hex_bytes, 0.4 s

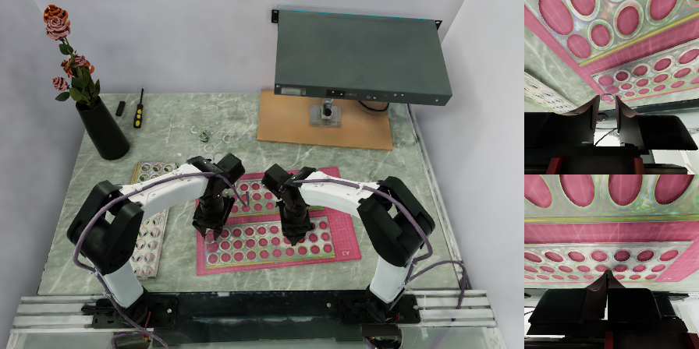R 101 932 357, 1 100 0, 100 -1 10, 0. L -125 903 364, -1 100 0, 95 1 -31, 30. Camera 949, 1 85 52, 100 -1 0

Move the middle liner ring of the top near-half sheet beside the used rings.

7FD7FE800800800800FFFA1E6807E88158E1799C56
